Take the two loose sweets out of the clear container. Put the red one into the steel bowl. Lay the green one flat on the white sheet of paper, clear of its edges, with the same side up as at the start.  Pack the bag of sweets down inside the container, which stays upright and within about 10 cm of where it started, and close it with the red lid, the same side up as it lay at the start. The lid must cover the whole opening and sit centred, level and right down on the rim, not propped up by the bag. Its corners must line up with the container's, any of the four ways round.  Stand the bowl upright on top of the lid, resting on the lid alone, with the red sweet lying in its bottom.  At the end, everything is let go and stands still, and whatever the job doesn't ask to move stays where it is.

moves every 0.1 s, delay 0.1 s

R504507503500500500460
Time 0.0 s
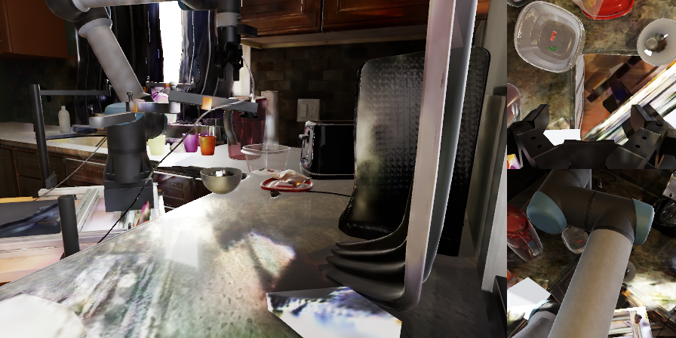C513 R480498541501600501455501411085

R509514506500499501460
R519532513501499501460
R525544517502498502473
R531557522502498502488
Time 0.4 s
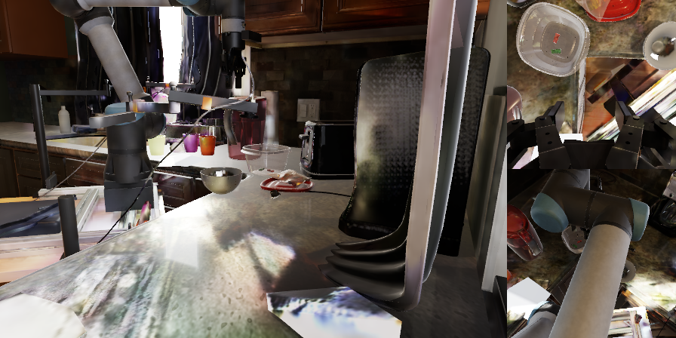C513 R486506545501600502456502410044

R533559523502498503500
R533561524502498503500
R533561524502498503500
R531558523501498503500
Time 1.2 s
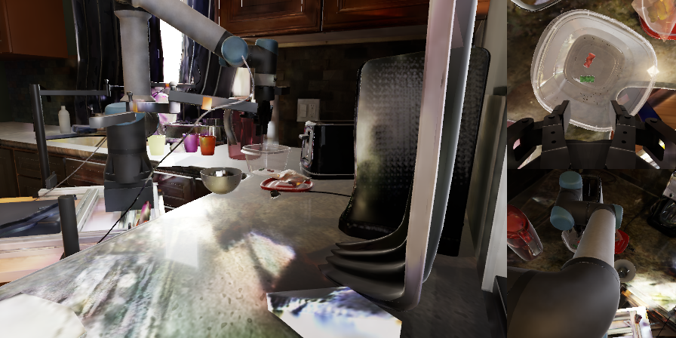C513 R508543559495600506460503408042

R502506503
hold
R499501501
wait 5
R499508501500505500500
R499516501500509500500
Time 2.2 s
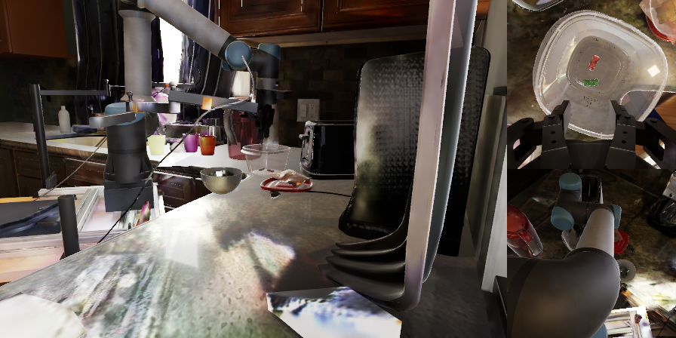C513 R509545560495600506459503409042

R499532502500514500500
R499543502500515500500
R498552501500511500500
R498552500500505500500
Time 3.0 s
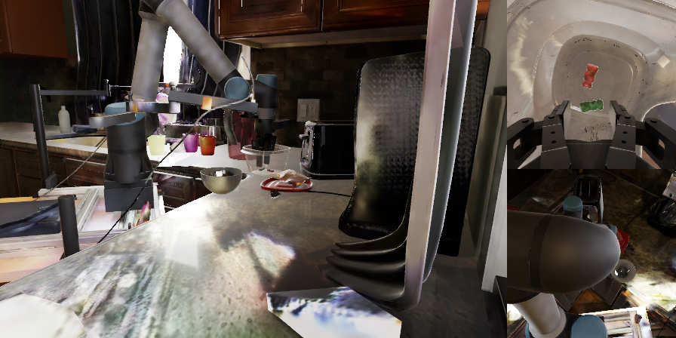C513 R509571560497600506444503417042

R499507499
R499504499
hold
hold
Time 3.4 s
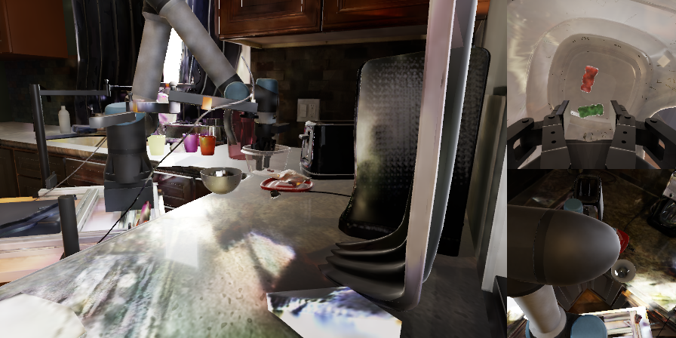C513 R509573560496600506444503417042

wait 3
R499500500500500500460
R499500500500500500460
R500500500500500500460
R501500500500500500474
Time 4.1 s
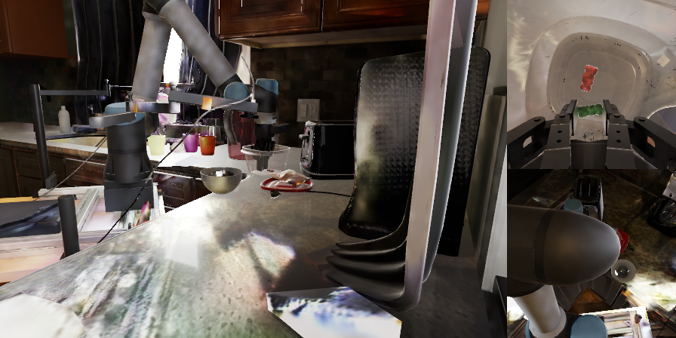C513 R508573560496600506444503417026

R500500500500500500474
R500499500500500500474
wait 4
R501490500
R501480500
R501456500
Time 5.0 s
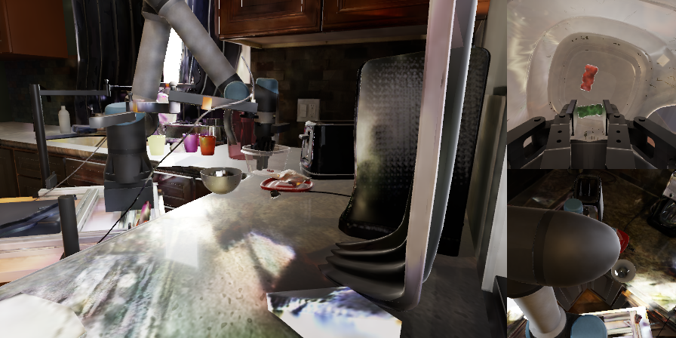C513 R508570560496600506444503417026

R500440500
R494434501500499500490
R487440502500497500490
R465465505500493500490
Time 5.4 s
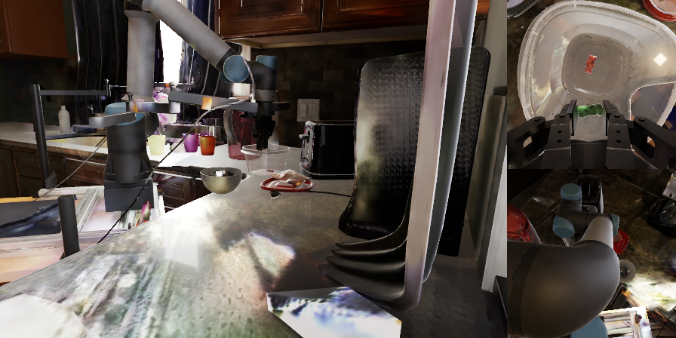C513 R506549560495600506445503417026

R447486508500489499490
R430506511500486499490
R427510513500485500490
R425514515500485500490
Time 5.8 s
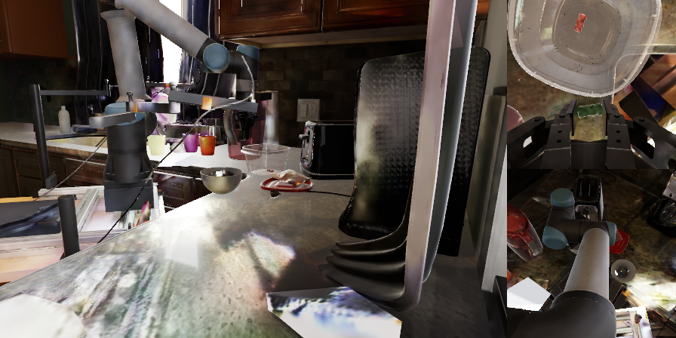C513 R485547564495600506458503409026

R426514516500485500490
R426515518500485500490
R426515519500485500490
R428515527500485500490
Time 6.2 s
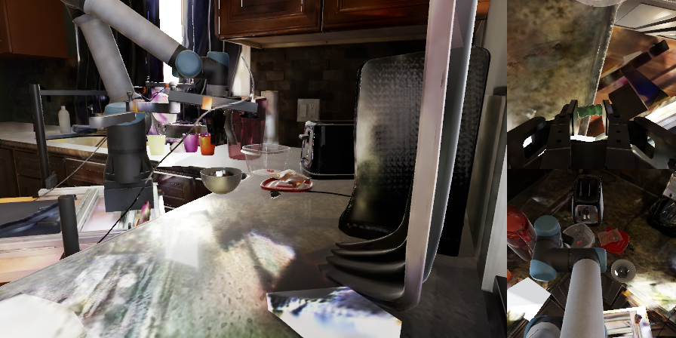C513 R459552570494600505475504403026

R431515533500484500490
R443515548500485501490
R452515557500486501490
R466519563500488501490
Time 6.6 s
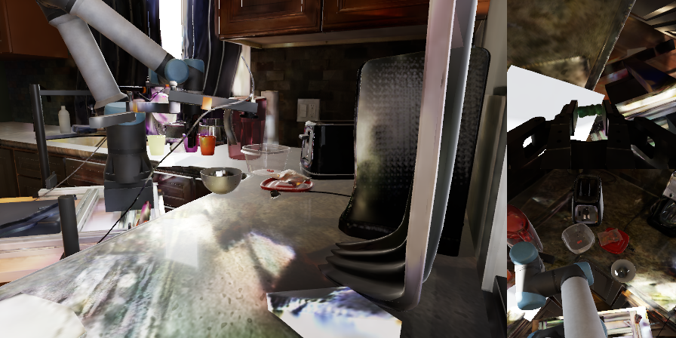C513 R437557586493600504494504400026

R473522562500489500490
R485532544500493500490
R490538526500496500490
R497532507
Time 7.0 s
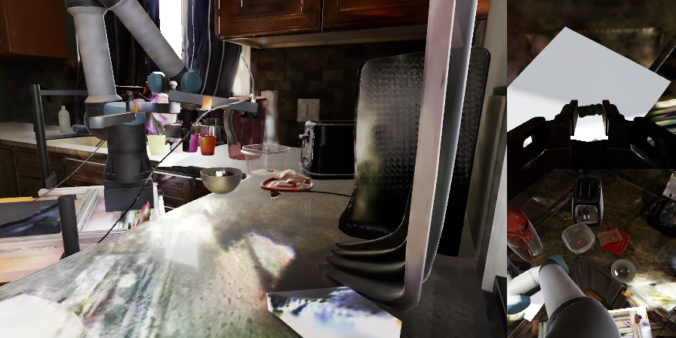C513 R431567603493600504504504400026

R497521503
R498509500
R498505499
R498502499
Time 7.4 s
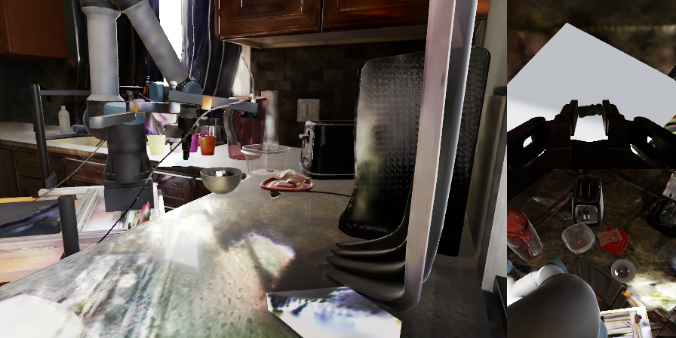C513 R431572604493600504504504400026

R498502499
R498501499
R498501499
hold
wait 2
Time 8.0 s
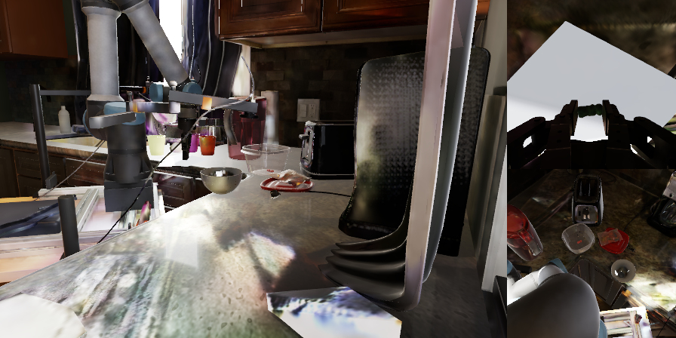C513 R430572604493600504504504400026

hold
R500500500500500500514
R500500500500500500512
R500500500500500500512
R500500500500500500506
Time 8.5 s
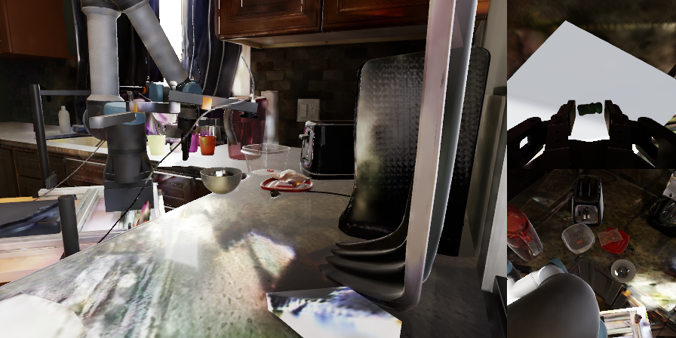C513 R430572604493600504504504400039

hold
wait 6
R500490499
R500480499
R509463487500498499500
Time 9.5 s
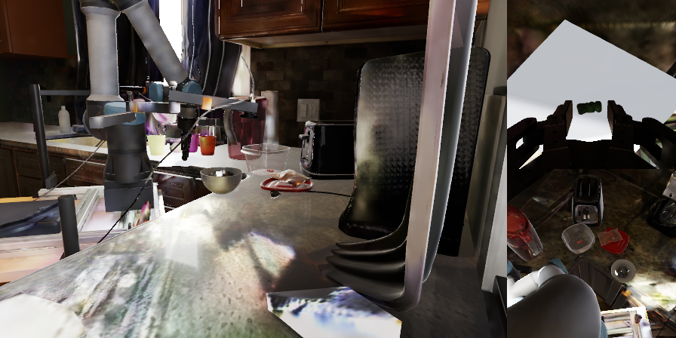C513 R430570604492600503504504400038

R517454476500495499500
R530457455499491498500
R536468445499489497500
R542477436499488497500
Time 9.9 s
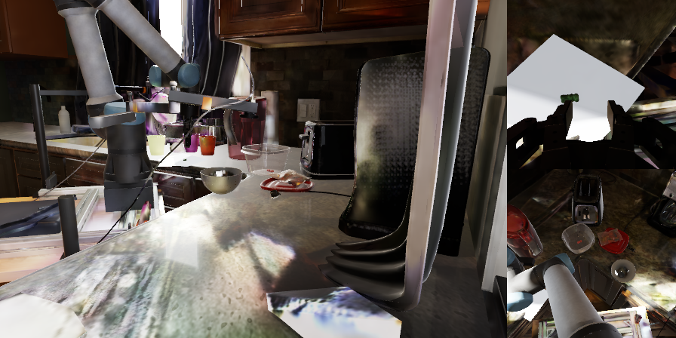C513 R438556590494600501514502401038

R541478436500488497500
R545480438499488497500
R549481441499487497500
R558484451498487497500
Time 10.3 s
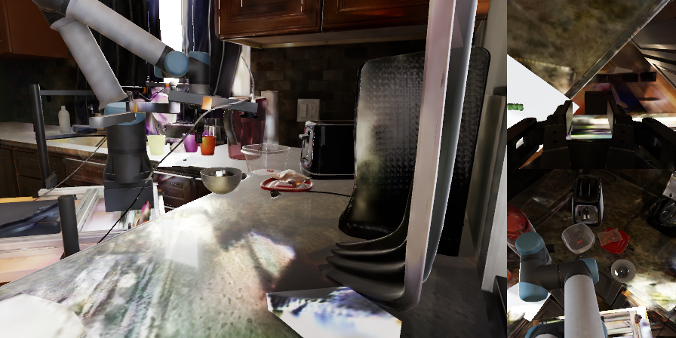C513 R453549568497600500529501404038

R565485459498486497500
R573490474498486497500
R577493483498486498500
R580497494498487498500
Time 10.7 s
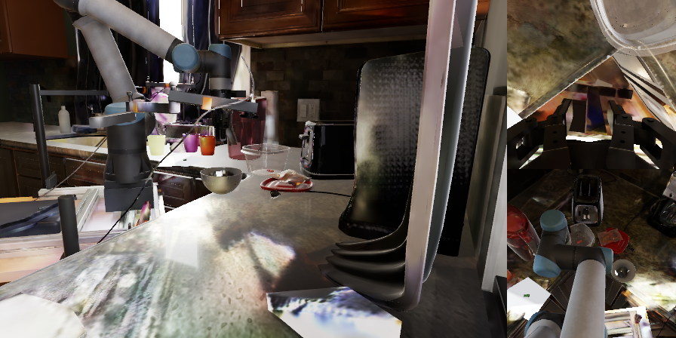C513 R478545557500600498545498411038

R580498498498487498500
R578499501498488498500
R576498501498488498500
R558499500498491498500
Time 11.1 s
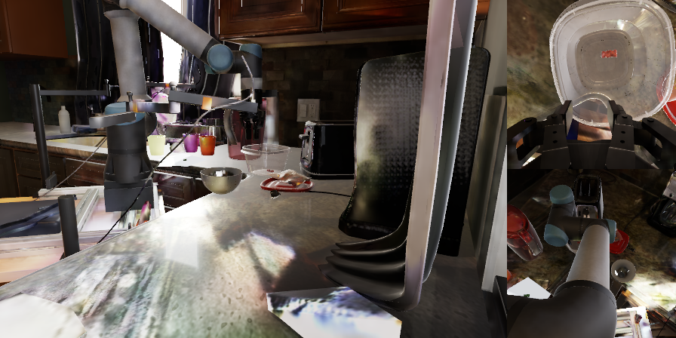C513 R505545556503600495558495419038

R542499500499493499500
R519499499
R510498500
R502498499
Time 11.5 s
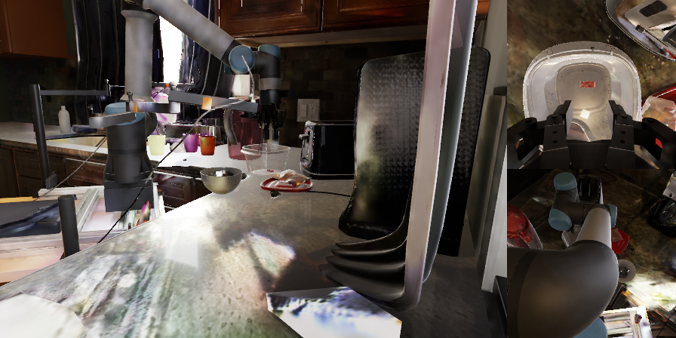C513 R516545557504600495563494423038

R502499499
R501499499
R501499499
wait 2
R501507499
R500514499
R499531499500499500500
R498543499
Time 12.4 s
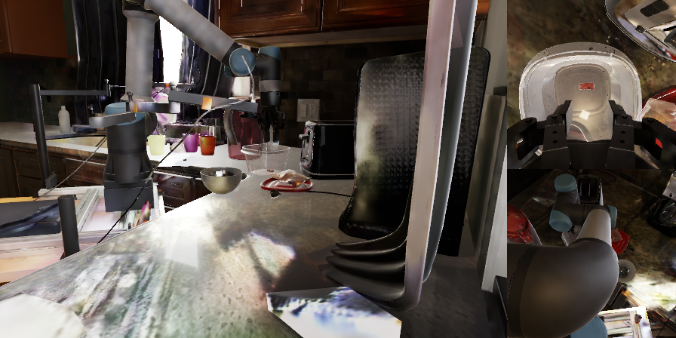C513 R516549556504600495563493423038

R498552499
R499553499
R499543499
R499533499
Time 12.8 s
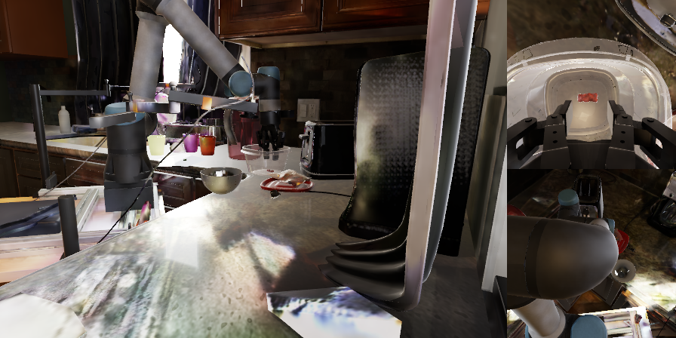C513 R516567556504600495564493423038

R498520500
R498515500
R498508500
R498505500
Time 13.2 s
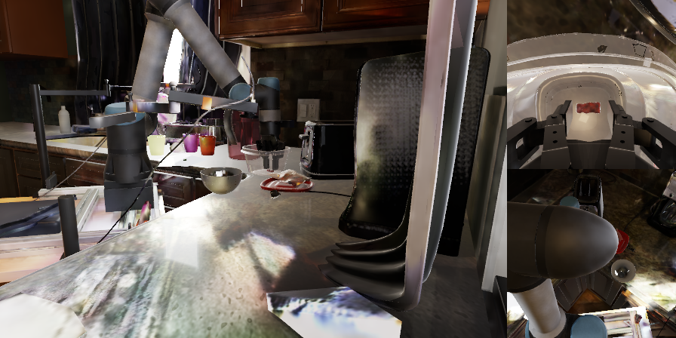C513 R516572556504600495564493423038

R498502500
R498502500
hold
hold
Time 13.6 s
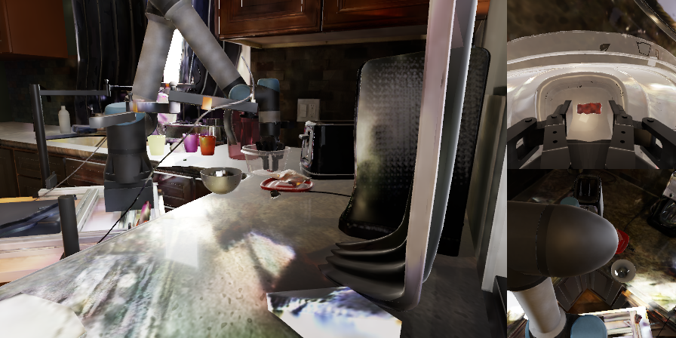C513 R516573556504600495564493423038

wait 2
R500500500500499500462
R500500500500499500462
R500500500500500500463
R500500500500500500475
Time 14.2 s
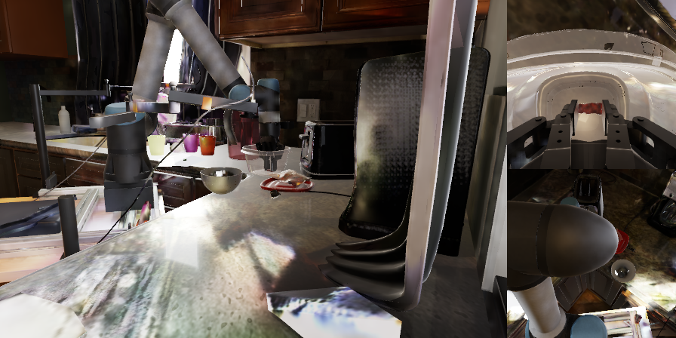C513 R516573556504600495564493424025

R500500500500500500475
R500500500500500500475
hold
hold
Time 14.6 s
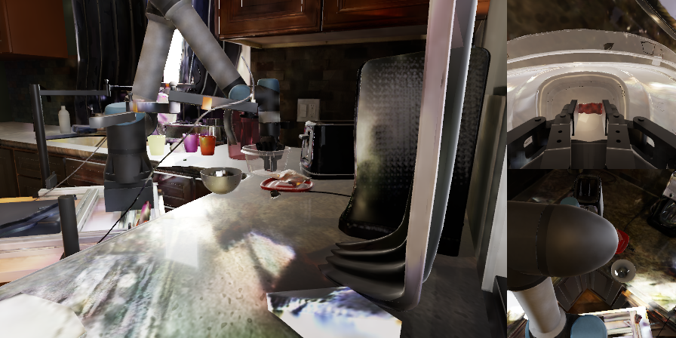C513 R516573556504600495564493424025

hold
hold
R500490500
R500480500
R500456500
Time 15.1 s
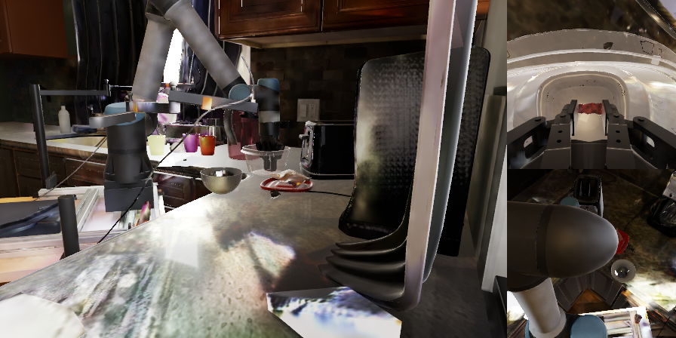C513 R515570556504600495564494424025

R501439500
R499431494500502499490
R495436488501504499490
R483459468501513499490
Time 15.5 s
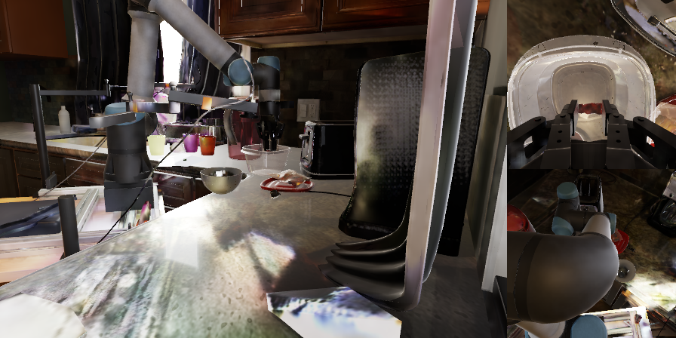C513 R514549554503600495563494422025

R474479452502519499490
R466498438502525499490
R464501436502526499490
R462504435502527500490
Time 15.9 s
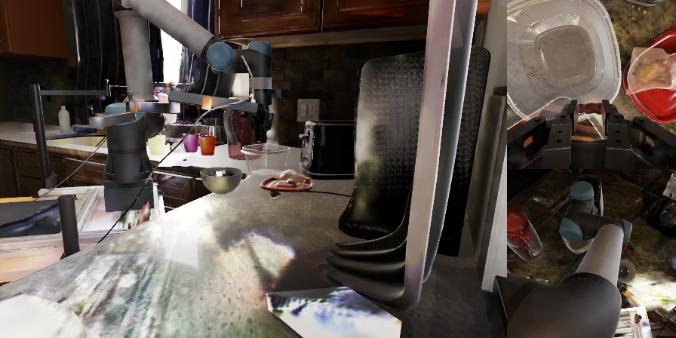C513 R503545535502600496540496408025

R462505434502527500490
R462505434502526500490
R462505434502527500490
R463505436502526501490
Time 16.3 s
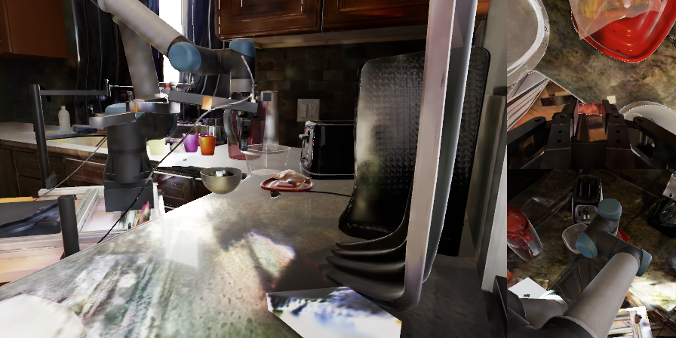C513 R489548511501600498507498400025

R464505438502525501490
R472504453501518501490
R480503467500513500490
R491501485500506500490
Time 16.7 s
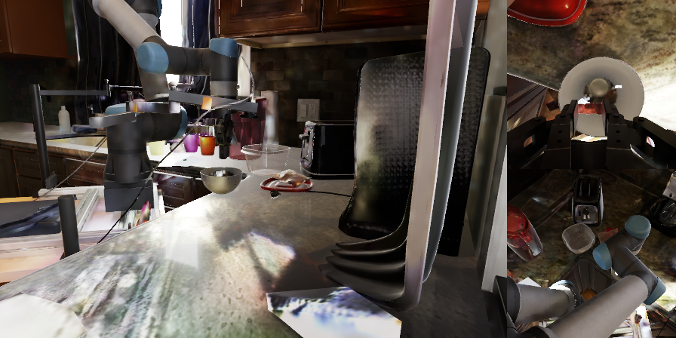C513 R478549493500600500482500402025

R496500494
hold
hold
hold
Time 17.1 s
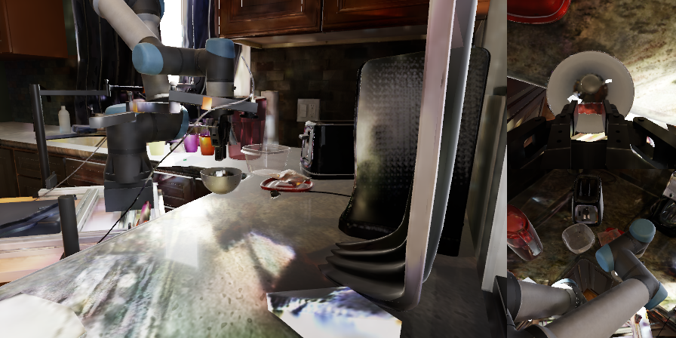C513 R477550492500600500480500402025

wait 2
R501506500
R501514500
R502532500
R502543500
R501547501
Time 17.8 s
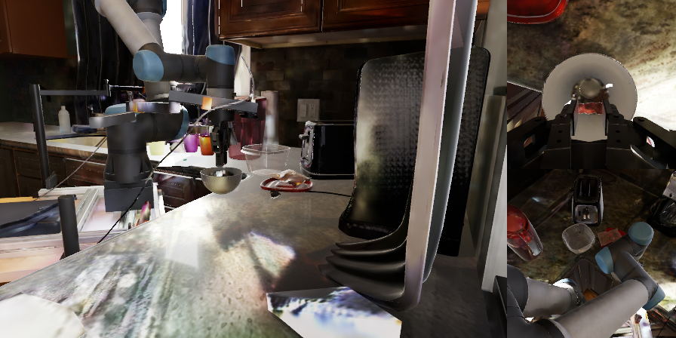C513 R477559491500600500480500402025

R500542501
R499530501
R499520501
R500508501
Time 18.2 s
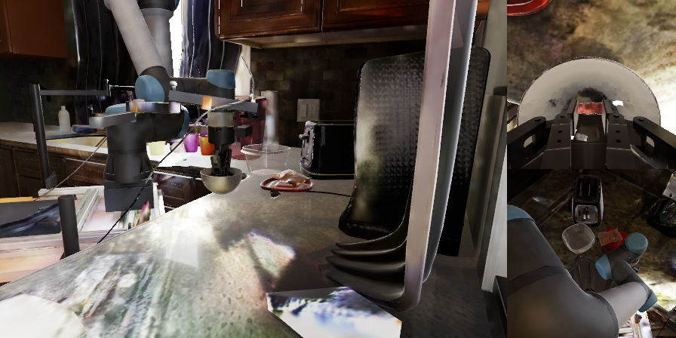C513 R477570492500600500480500402025

R500504501
hold
hold
hold
R500500500500500500514
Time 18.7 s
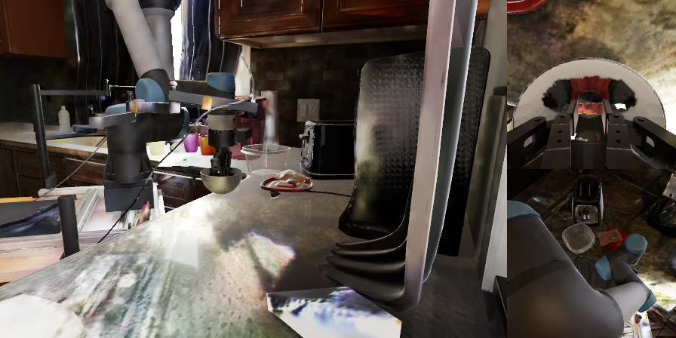C513 R477571492500600500480500402025

R500500500500500500509
R500500500500500500509
hold
hold
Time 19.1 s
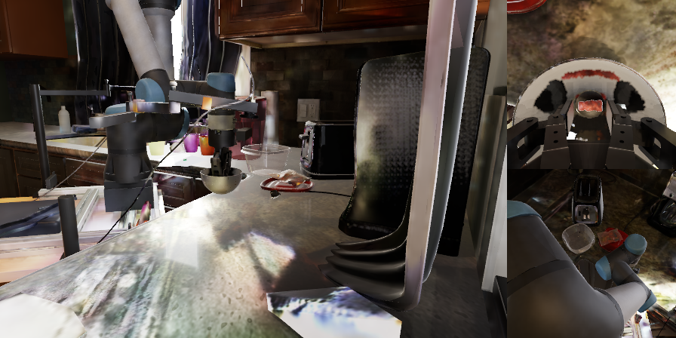C513 R477571492500600500480500402035

hold
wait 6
R500490500
R500480500
R502458500
